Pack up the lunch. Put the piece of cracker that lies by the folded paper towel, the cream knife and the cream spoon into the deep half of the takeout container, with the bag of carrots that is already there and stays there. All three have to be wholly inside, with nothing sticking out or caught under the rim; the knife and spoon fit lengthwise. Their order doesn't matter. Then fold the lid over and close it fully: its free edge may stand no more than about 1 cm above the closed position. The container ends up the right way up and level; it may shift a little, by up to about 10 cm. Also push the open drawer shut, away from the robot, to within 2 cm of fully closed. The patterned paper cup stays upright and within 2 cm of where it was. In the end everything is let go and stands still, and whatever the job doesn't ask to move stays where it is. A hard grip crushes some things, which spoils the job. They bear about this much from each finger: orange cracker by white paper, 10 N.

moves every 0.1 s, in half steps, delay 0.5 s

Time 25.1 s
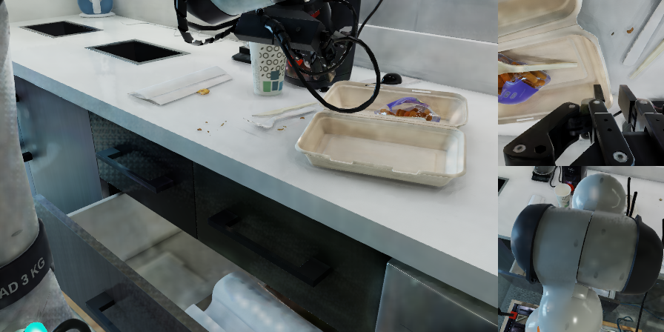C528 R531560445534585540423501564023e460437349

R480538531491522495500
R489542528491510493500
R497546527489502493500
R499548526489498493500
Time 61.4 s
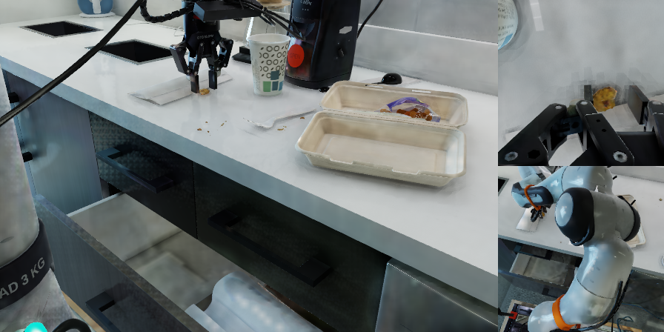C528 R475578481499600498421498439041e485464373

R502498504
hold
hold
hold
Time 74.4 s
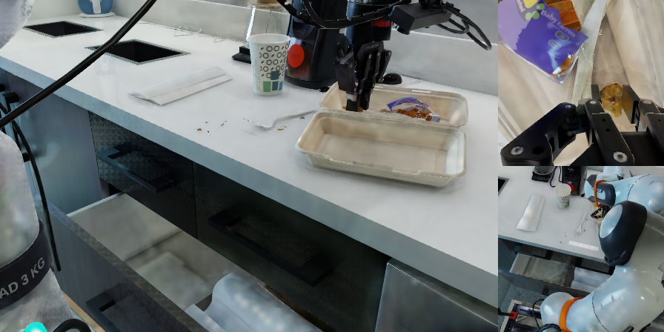C528 R545572437498600501429499430028e495455342

hold
hold
hold
hold
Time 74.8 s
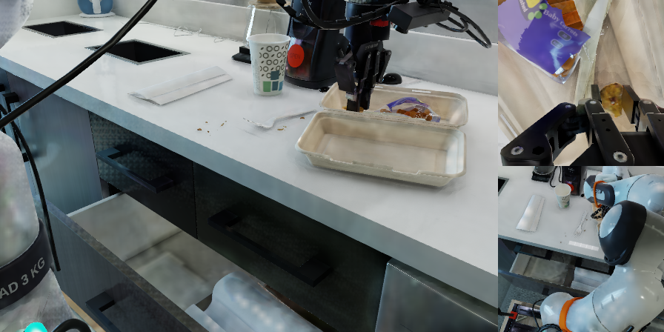C528 R546572438499600500428500430028e495455342

hold
R498498496
R498498496
R498498496
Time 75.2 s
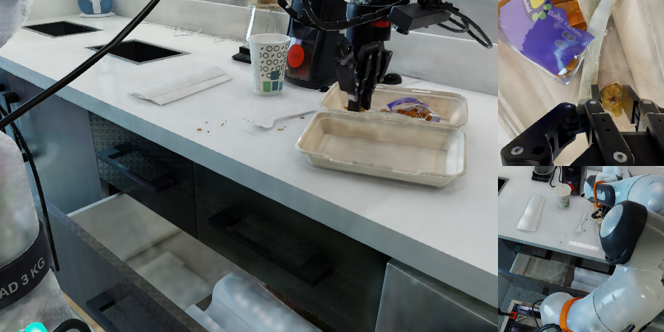C528 R546573438500600500428500431028e495456342

R498498496
R498498496
R498498496
R498498496
R498498496
R498498496
hold
hold
hold
R500498498500500500509
R500498498500500500509
R500498498500500500506
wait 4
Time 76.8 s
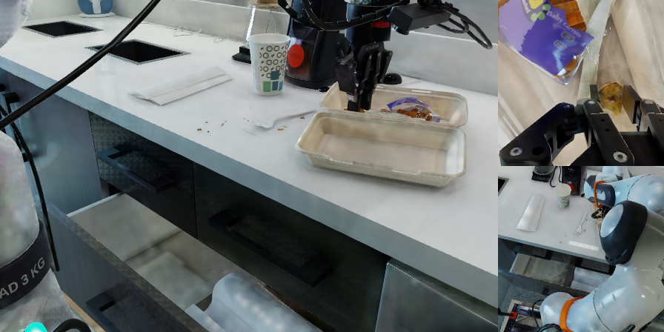C528 R546573438499600500428500431034e495456342

hold
hold
hold
R498474498
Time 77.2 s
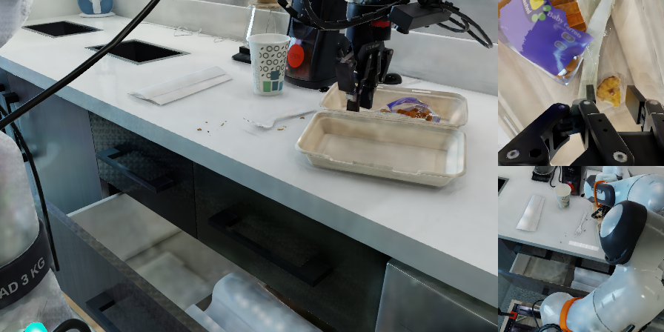C528 R546573438500600500428500431037e495455342

R498448498
R498426484500498496483
R498412470499496492483
R497426446497494478487
R494444424496492466500
R492466408496490456500
R491480394496488450500
R493488414495490460500
R495488410495490458500
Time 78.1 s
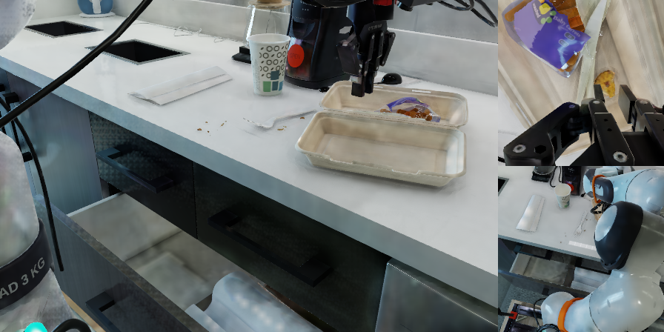C528 R547563437502600500428502431021e490451341

R499484411496488454500
R502484433497490464500
R498482424497492460500
R500478421496492456500
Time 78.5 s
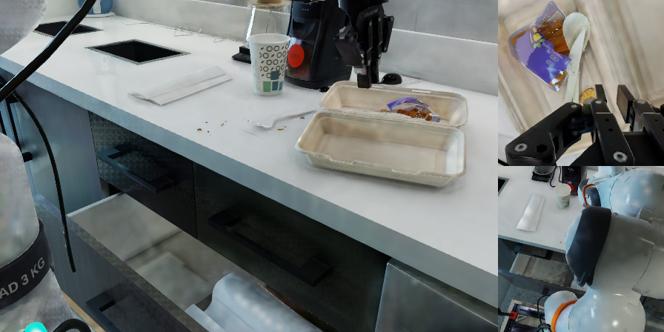C528 R546558426519598499432513428020e474440339

R502482439499494464500
R499482430499494460500
R499478428501492458500
R497482446502492466500
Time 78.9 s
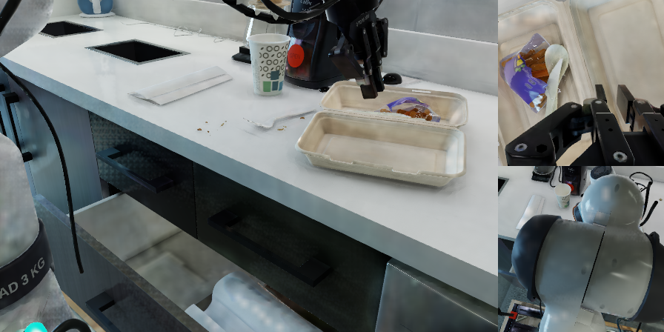C528 R545557414536593498439522424020e457434341

R494488438499492464500
R492488437499492460500
R493498432498490452500
R494510422493492446500e302826801
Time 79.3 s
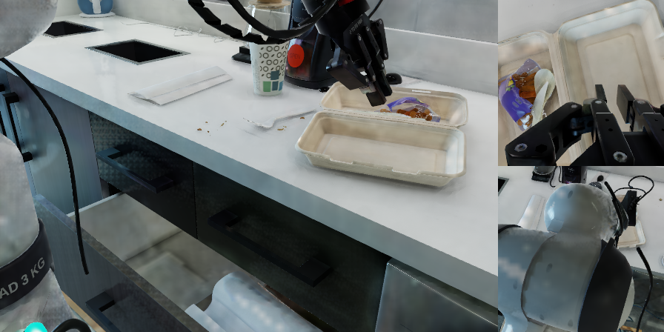C528 R546556403553585497446531421020e442433346

R498526422488494451500e342826764
R512530420482496454500e384790712
R530522416476498457500e421734655
R535508429475496463500
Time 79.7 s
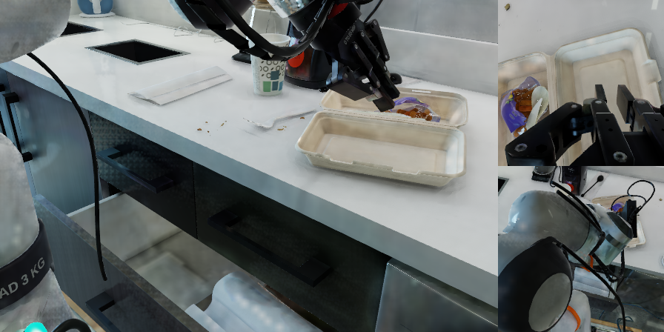C528 R545554395566575502455541420020e427439359

R522506469487492475500
R508512503497490490500e508526519
R499520520502490500500e523486503
R495524527507492505500e532468498
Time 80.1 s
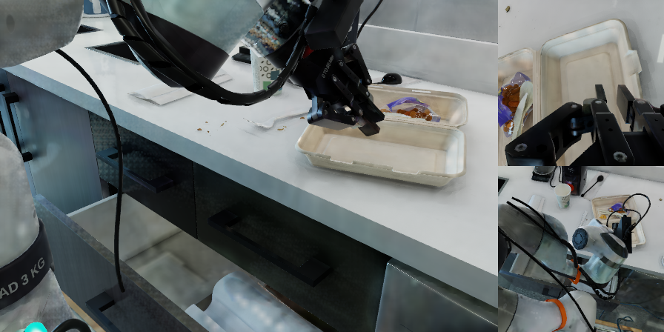C528 R541561388573568505460548422020e412461384

R494526531509492507500
R490528532509492509500
R488526534511492509500
R488520536511492509500
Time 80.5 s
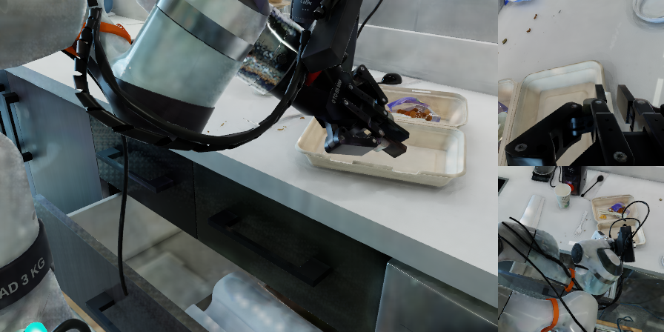C528 R546563378583556497467544416020e407480396

R488516536511492509500
R488512536511492509500
R488510536511492509500
R488510536511492509500e519468490
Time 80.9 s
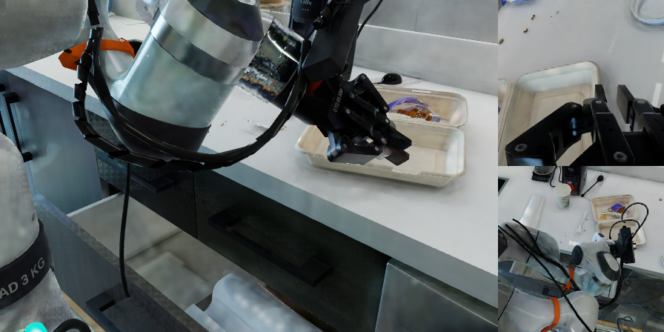C528 R546565377583555496467543416020e409480396

R488508536513492506500e517472492
R490508532511494507500
R493508525509496505500
R496504519506496503500e508488497
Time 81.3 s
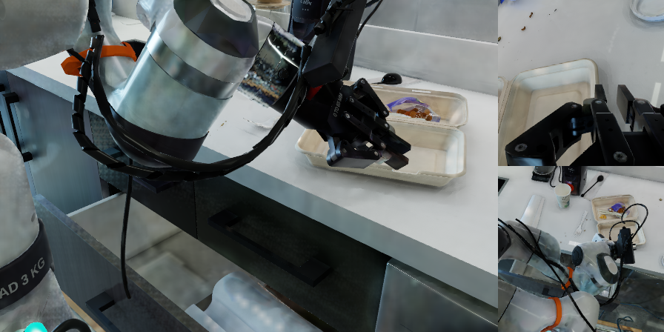C528 R546566377583556496467543416020e411477396

R500502514e502498500
R503498510
R503498506
R502498504e493516505
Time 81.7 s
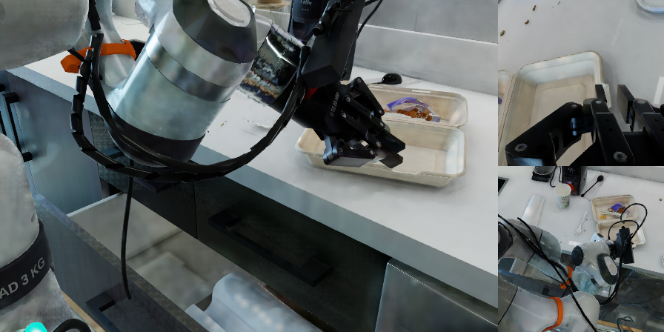C528 R545566379582557499468545416020e412475395

Re489518507
Re487520508
Re487520508
Re487520508
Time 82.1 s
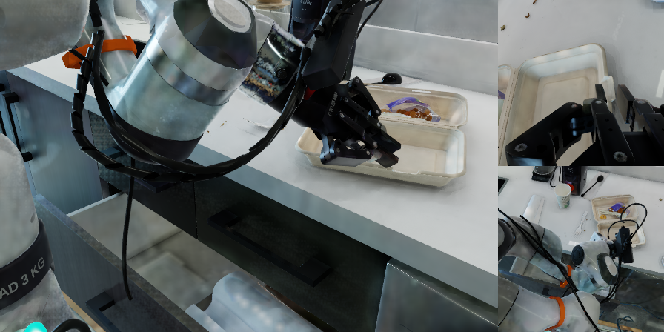C528 R545567381581559501468546417020e414472394

R493504509
R486512514
R489524522
R495532525
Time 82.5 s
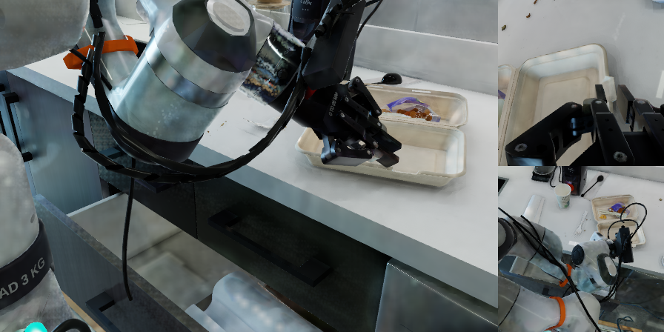C528 R545567381581559501468546417020e414471394

R503534524
R510532519
R516528514500504496500
R518526512500504496500
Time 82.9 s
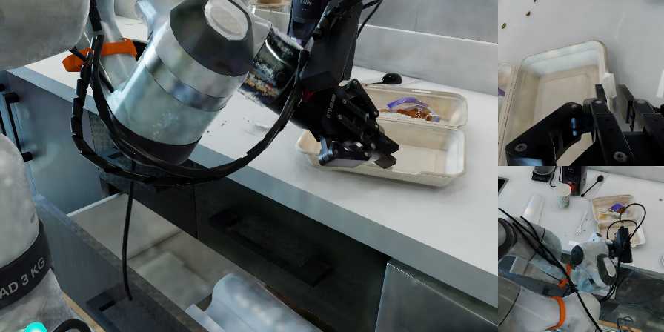C528 R544568382581559502468546417020e414472394

R515518506501504496500
R512512499500506496500
R509506493500506496500
R507502493500504496500
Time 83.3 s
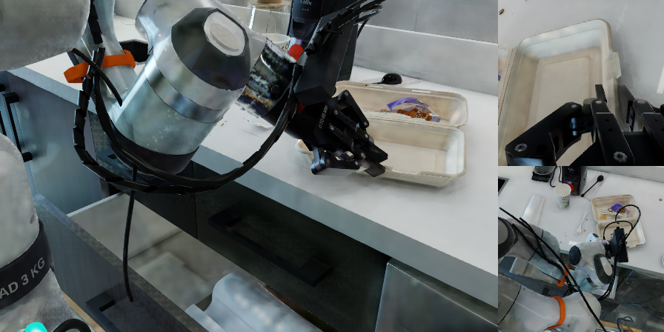C528 R542574386580560503469545416020e414475396

R507502489500506496480
R507502489500506496480
R505502491500504496483
R503502492498504496494
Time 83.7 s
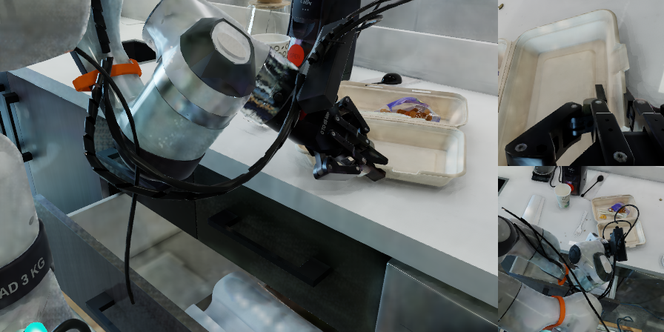C528 R544576388580560503469546416020e415478398

R501504492
R499502492
R499502492
R499502492
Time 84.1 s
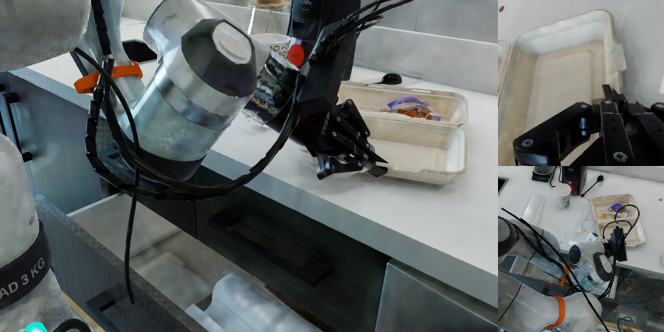C528 R544576388581559503469547417004e415479398

R499502492
R499502494
R499502494
R498492496
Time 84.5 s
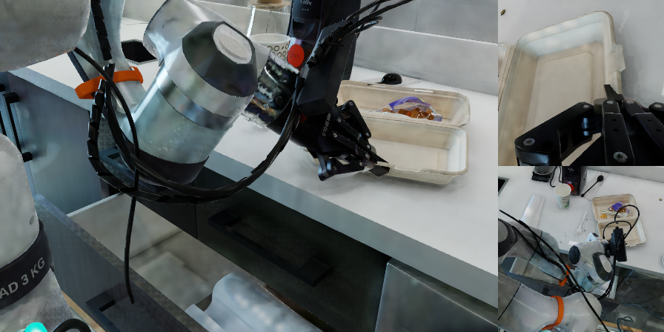C528 R545576388582558502469547417002e414481399

R498482496497500504497
R496468497485498508497
R494456497475498513497
R488446498466496518497
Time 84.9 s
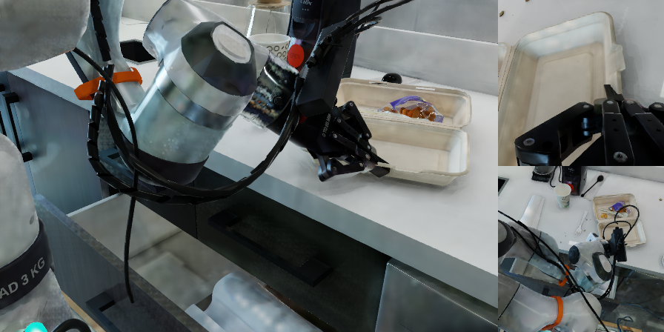C528 R545576387582557501469546417002e413482399

R482444500463496525497
R482442502459496527497
R482442504459496529497
R487444506458496532497
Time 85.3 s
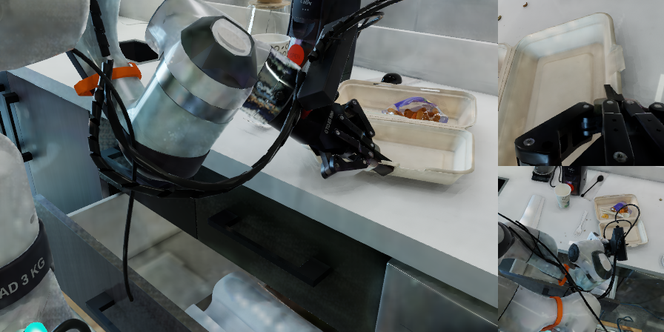C528 R546574386582557497467542415002e411480397

R489444507458496532497
R495446511457494530497
R500446514457494530497
R504446518455494528497e547438456
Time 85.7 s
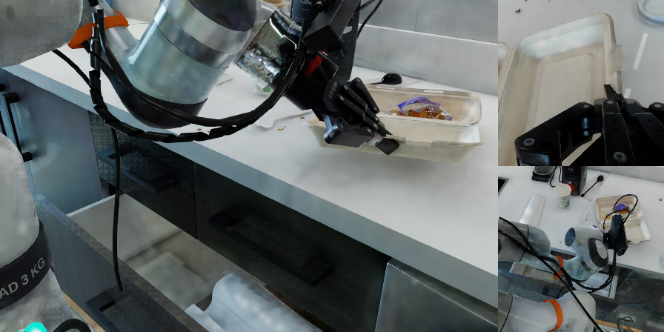C528 R545564384578560482464520409002e405468387

R508444519455494528497e553448469
R513448525455496528497
R517450526455496528497
R522458531459496525497
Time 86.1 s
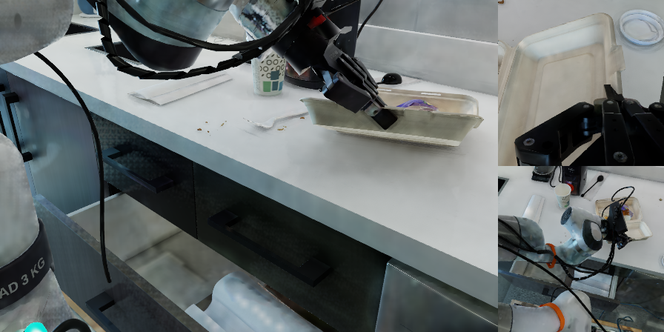C528 R543556383570562466461493408002e403458376

R529464535463496523497
R533468538464496521497
R535468540464496521497
R536470544464496521497
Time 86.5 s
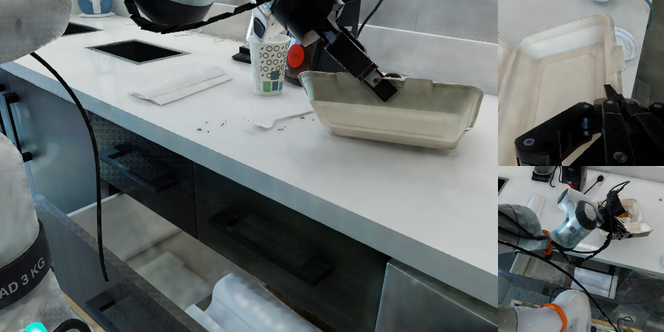C528 R542547385564559450463467413002e406453373

R536472548464494521497
R539476552466494518497
R541478553470494516497
R543480555479498513497
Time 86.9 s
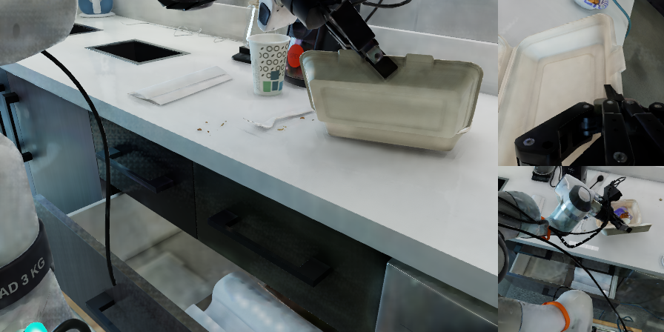C528 R543541389557552437467444424002e412453377

R543482557489500509497
R544486559501502508514
R542492559511504507505
R544496561517506506509
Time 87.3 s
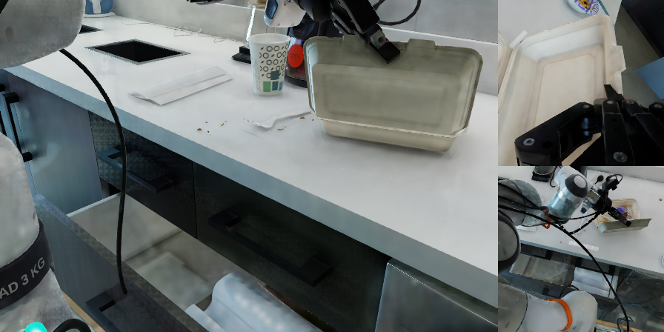C528 R544539394553546429472430434002e418456382

R546492559521506503500
R546500563525506505511
R546502563527506503506
R544508565527506505510
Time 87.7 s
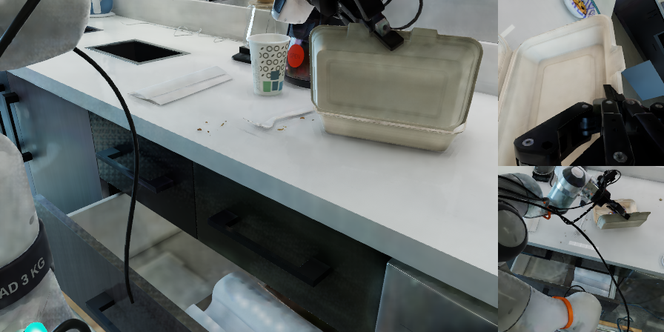C528 R547537401550544425475425439008e423459387

R544508565527504503505
R544506561527504503510
R543500557526506501506
R545498555524506501505
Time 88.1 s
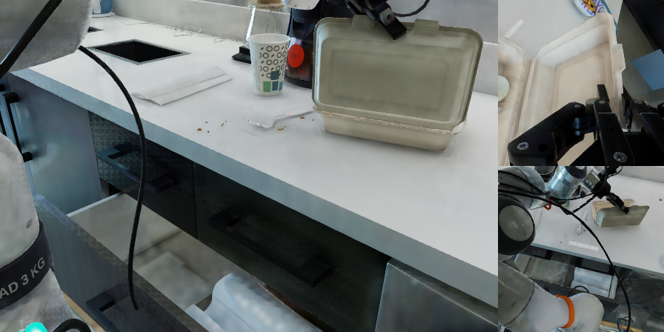C528 R550535408546550427472430435018e427461390

R545496553522506501500
R550512558523510503500
R555528566525512507500
R556536561529512506511
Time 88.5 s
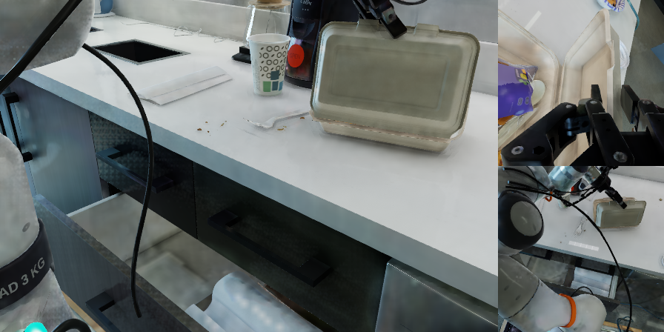C528 R553538416543559432472437427029e433462392

R558546557535510508511
R555556554539510507524
R558546543535508506516
R557548539535508506530
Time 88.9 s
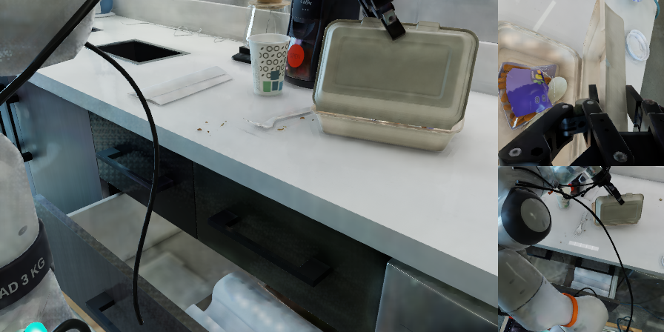C528 R555540424539567437471444423032e438464393

R557548535535508506521
R557542537535508504525
R558534543537506503516
R556514547539506503512
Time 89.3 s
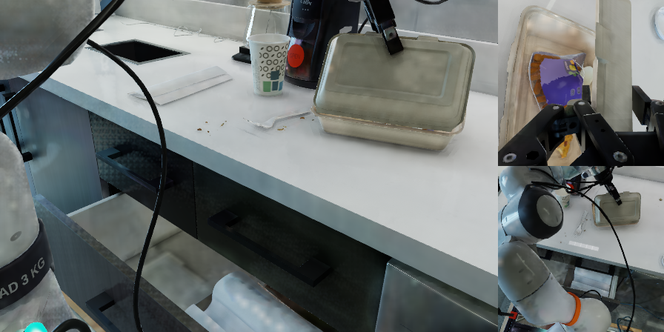C528 R557549430530577444469452418050e446468395

R557500551541504503506
R553468540538502501500
R548444528534500500500
R535412506534500496500e498438456
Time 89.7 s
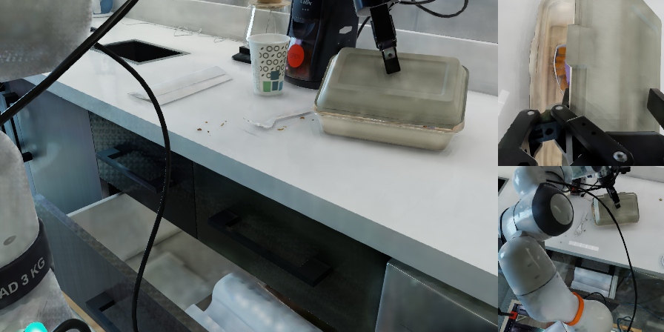C528 R559559434521586454467462414079e452469395

R525392489531498494500
R520408481525498493500
R514434480520498496500
R514462486514496496500
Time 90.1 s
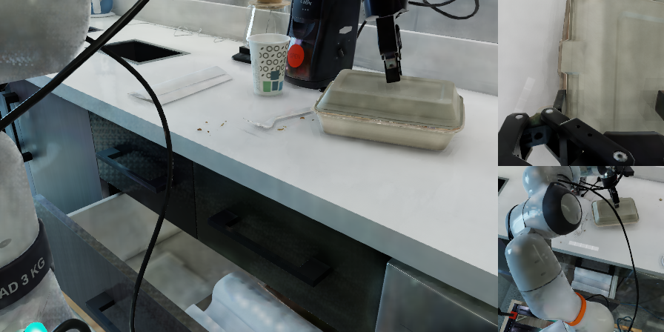C528 R562563440516593467464474410088e456469394

R521476487509496495500
R527480489509496493500
R529480490509498491500
R525478491507498493500
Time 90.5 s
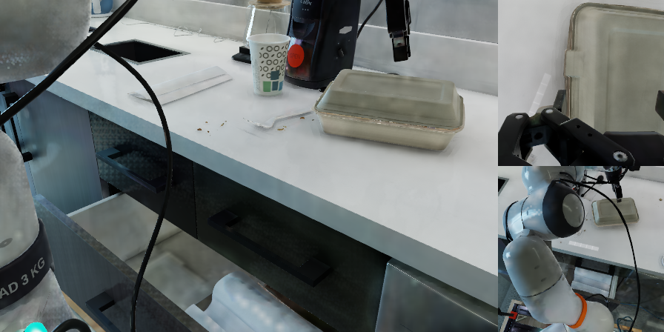C528 R563553441516596476463483408088e455464391

R515480494506498497500
R506486497
R500492502
hold
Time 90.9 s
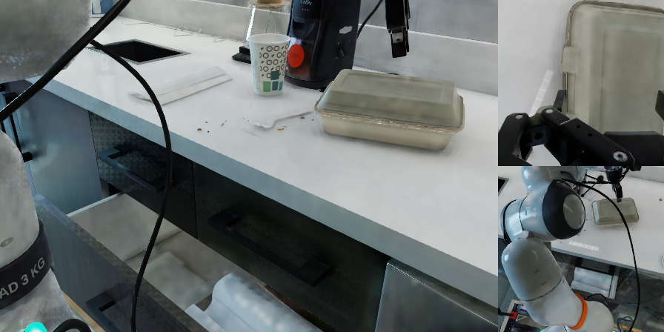C528 R563552440517596479464486408088e454461389

hold
R502504502
R502504500
R504504500
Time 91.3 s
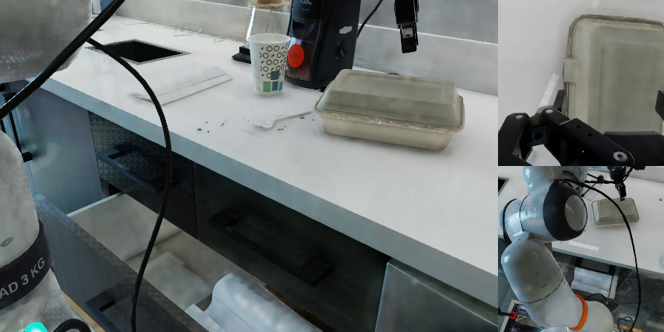C528 R566549439518597482464489407088e454459387

R504504500
R504502500
R504502500
R504502500
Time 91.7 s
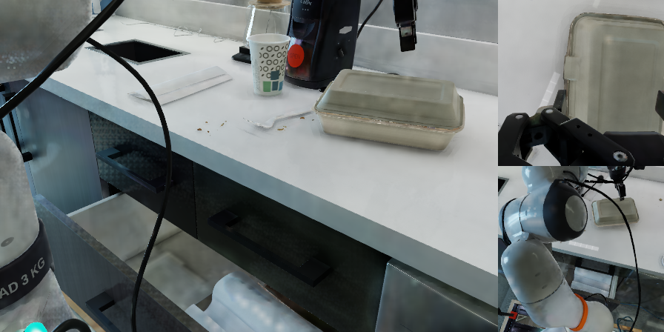C528 R565549439518597482465490407088e454458387

R504502500
R504502500
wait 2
R502498502
R502496502
R502496502
R500496502e498500500
R496492502500504498500e492498501
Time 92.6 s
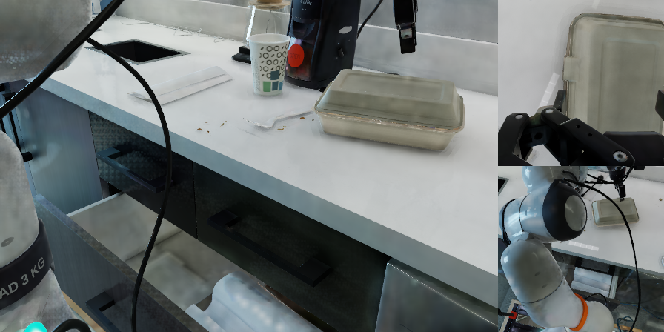C528 R565549439519597482465489407088e454459387

R488488503499508494500e484496500
R478482503499512492500e470494500
R466474504499518490500e456488500
R452468502500522486500e441484497
R441464495500528486500e431480493
R430460491502532484500e420476488
R424454487504536483500e415472480
R415450484508538481500e410468471
R409448481510542483500e406464461
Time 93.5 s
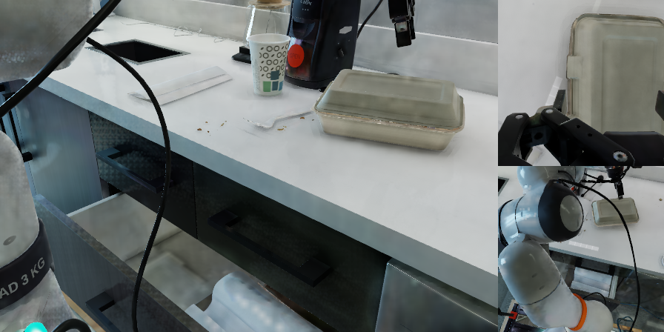C528 R564546441522596481460491409088e451458387

R402446476514544482500e405460449
R398448471518546484500e408458439
R393450465522548485500e410454427
R388454460527550487500e415452414
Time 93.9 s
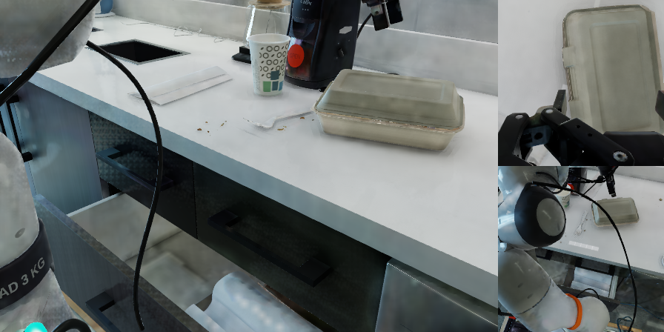C528 R556539442529593479447497415088e441456387

R388462456529552490500e422450405
R387472452531552494500e431452398
R389484449532554496500e442452390
R390496445532554500500e453454385
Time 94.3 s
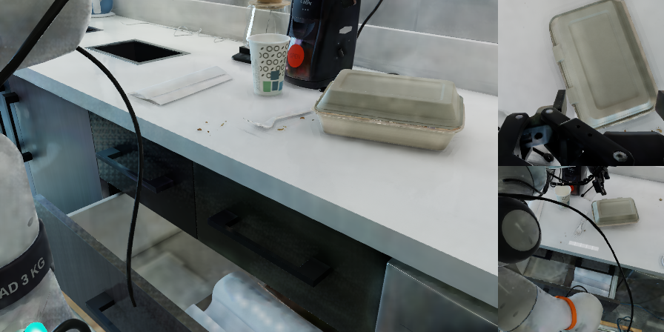C528 R544529442536590478432510428088e427453382

R392508443533554504500e465454381
R394522441533554506500e477456378
R397534438530554510500e491458378
R399548438528554513500e503460381
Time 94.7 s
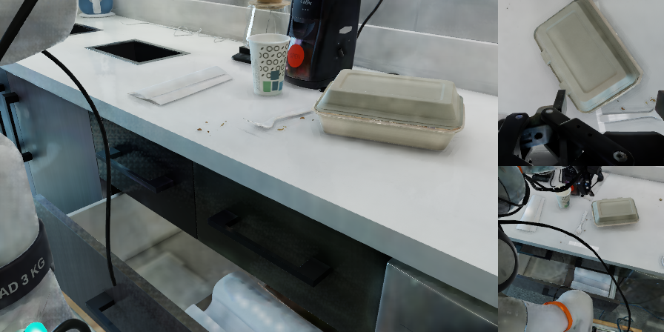C528 R529520439540590481418526449088e414448371

R402558440524552515500e514464385
R404568440520552518500e524466390
R406576439518550518500e533470397
R408584439512548519500e540474404
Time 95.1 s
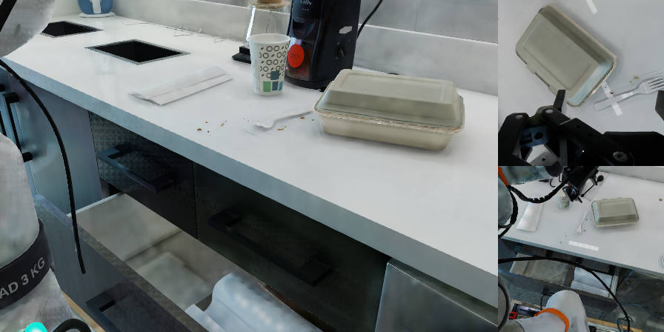C528 R514517432538591486409535477088e406443356

R410588439508546519500e546476414
R412590441506544517500e551480423
R416592440502542518500e552482433
R418590442500538516500e553484441
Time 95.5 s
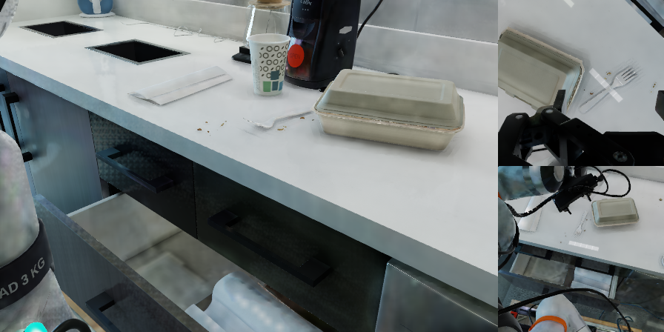C528 R500521425530595489405531506088e405439340

R422588443496536515500e554486451
R427582445494532513500e553488459
R433578446493530511500e550490465
R439570449493526511500e547492472
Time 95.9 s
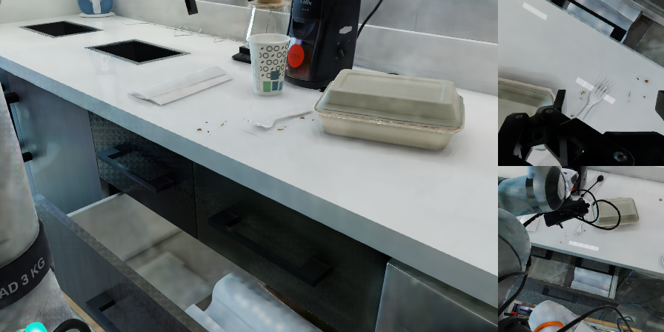C528 R488531417520597489407523529088e410436327

R448564452493522509500e541494477
R456554457493518507500e536494483
R465546464493514505500e529496488
R474536471495510505500e523496493
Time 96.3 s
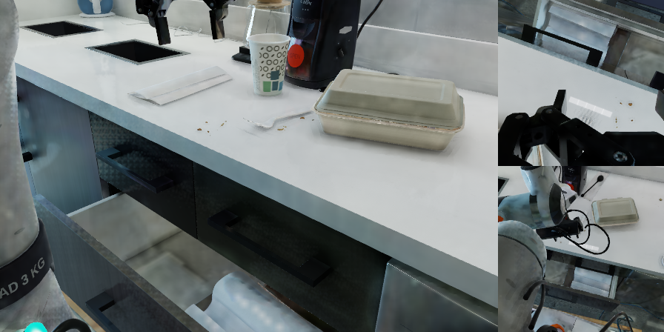C528 R477541410511598485412517545088e417434320

R481528480494506503500e518498498
R488522483496504502500
R490520487
R492518487
